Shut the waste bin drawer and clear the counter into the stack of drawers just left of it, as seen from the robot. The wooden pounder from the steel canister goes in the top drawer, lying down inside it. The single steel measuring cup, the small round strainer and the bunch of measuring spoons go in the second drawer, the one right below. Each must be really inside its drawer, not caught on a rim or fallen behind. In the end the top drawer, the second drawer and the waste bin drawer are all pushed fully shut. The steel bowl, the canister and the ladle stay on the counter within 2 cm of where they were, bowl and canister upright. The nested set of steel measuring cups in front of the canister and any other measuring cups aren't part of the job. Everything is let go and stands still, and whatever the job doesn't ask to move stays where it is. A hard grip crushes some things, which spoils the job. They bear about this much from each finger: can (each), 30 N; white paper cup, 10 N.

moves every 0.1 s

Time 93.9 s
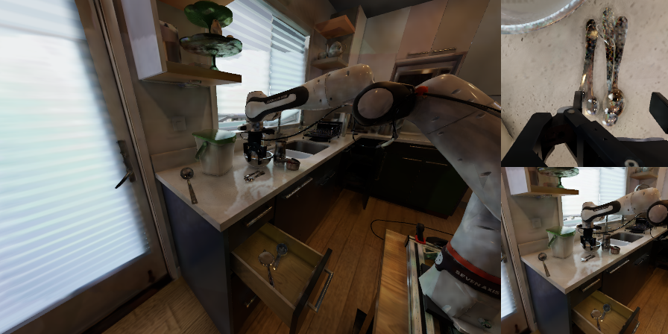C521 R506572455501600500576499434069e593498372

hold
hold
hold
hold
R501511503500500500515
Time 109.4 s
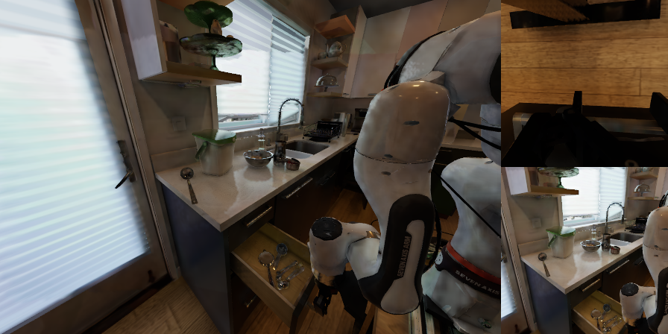C521 R568653336523597507430521432070e582483318

R459508539509505507500
R447508550513507511500
R438508556515509514500
R434509559517510516500
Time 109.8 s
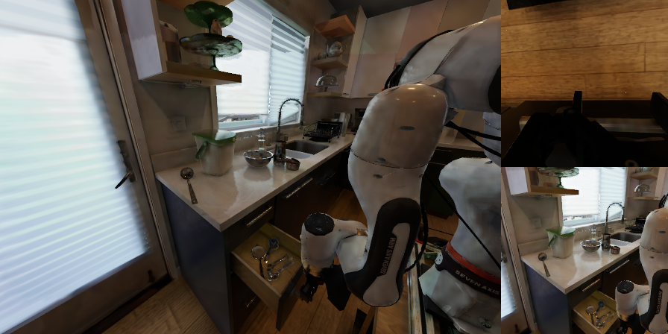C521 R558653346516598515425522438070e580486315

R433509560518510516500
R433509560518510516500
R433509560519510516500
R434509560519509516500
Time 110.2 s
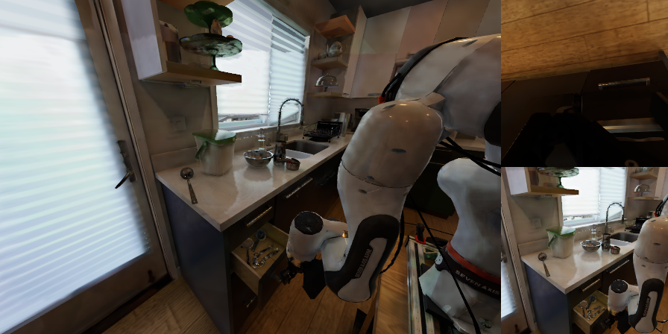C521 R543653360506596528416520450070e576493309

R434508560519509516500
R434508560519509516500
R434507560519508516500
R440506556516506513500
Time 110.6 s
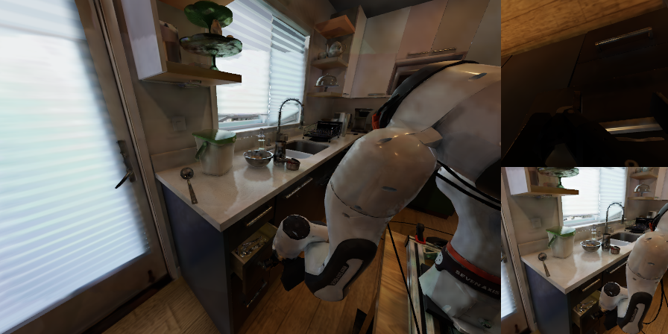C521 R529653373498591541409515461070e571503302

R445505551513503510500
R453505544509501507500
R459504538506500505500
R467504530504500503500
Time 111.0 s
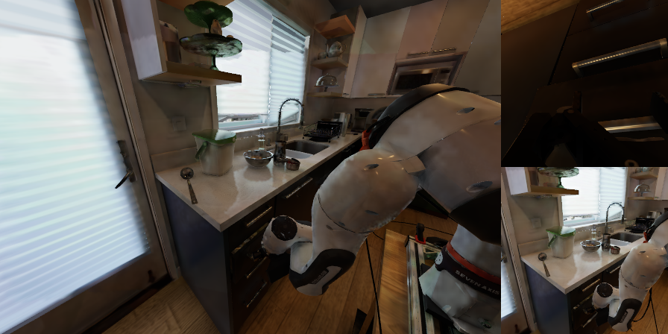C521 R519653382493587548408513464070e568511301

R473505525503500502500
R477504521
R479504519
R479504519
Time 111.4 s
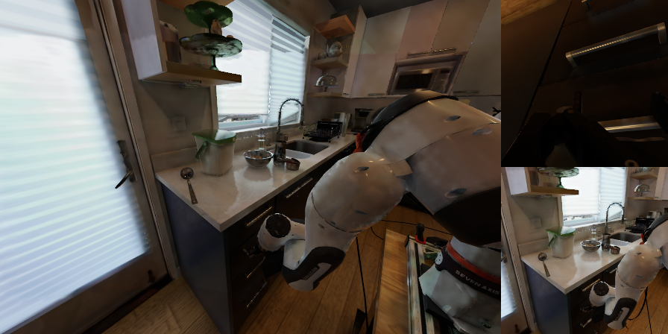C521 R515653386492587549407512465070e567514302

R479504519
R479504520
R477503521
R477503521
